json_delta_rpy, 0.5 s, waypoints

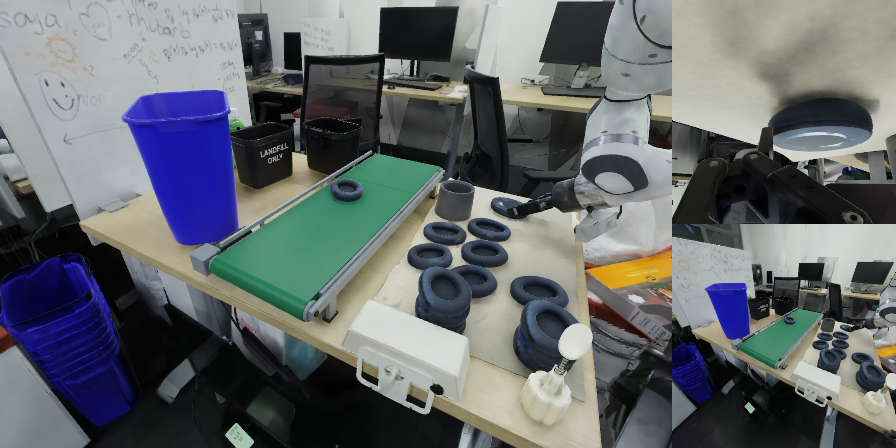R 586 -350 29, 78 -2 -63, 3 100 0, 89. Camera 180 481 465, 72 -45 -53, -53 -85 0

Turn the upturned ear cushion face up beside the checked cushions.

{"arm": {"position": {"x": 12.2, "y": -7.6, "z": -14.4}, "rotation": {"roll": 0.1, "pitch": -0.7, "yaw": -1.5}}}
